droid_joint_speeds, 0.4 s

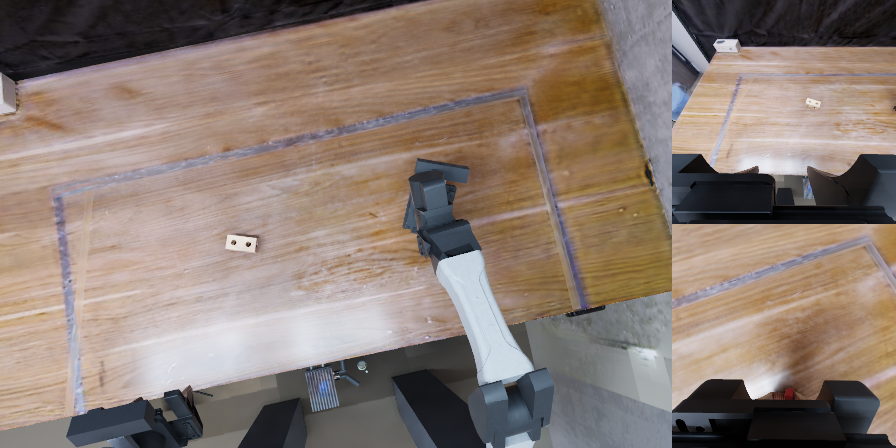R joints 3 139 118 -41 12 22, 546 -247 18, 46 -20 -87, -38 -93 1, 31. L joints 0 72 70 -42 0 0, 328 253 220, 72 1 -69, 1 -100 -1, 74. Camera 433 -41 959, 14 -3 -99, -21 -98 0

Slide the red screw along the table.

[0.15, 0.06, 0.07, -0.14, 0.20, 0.50, 1.00, 0.00, 0.00, 0.00, 0.00, 0.00, 0.00, 0.00]
